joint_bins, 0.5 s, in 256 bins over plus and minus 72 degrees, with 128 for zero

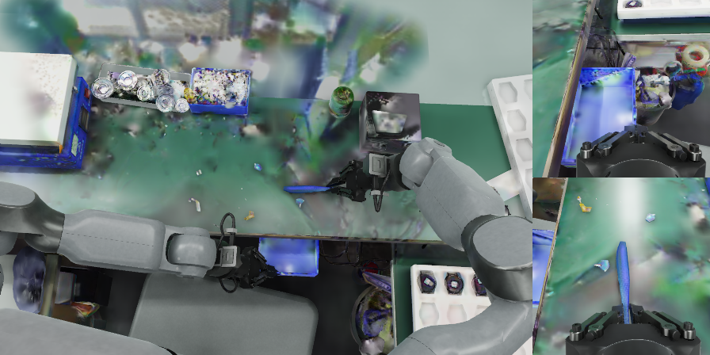R joints 23 49 -108 64 47 19 -41, 503 -206 16, -2 50 -86, 98 19 9, 11. L joints 18 -64 73 -89 -42 24 -2, 287 -130 -52, 12 -63 -77, -98 -19 0, 2. Camera 132 -136 1184, 30 7 -95, 23 -97 0

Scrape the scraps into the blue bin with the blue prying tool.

131 122 125 141 123 123 134 0 128 128 128 128 128 128 128 0
